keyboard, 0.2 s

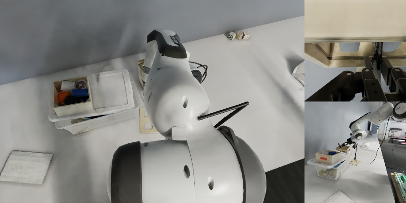R 5 665 632, -34 55 76, -91 0 -40, 18. Camera 811, 0 84 54, 100 0 0

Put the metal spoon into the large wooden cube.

> w1 x18
